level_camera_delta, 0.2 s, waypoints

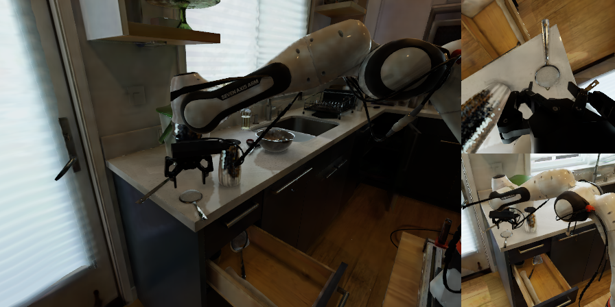R -129 375 659, -3 100 3, -94 -2 -33, 84. Camera 419, 0 37 93, 100 -1 0

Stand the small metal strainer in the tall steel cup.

R499512501497500497499
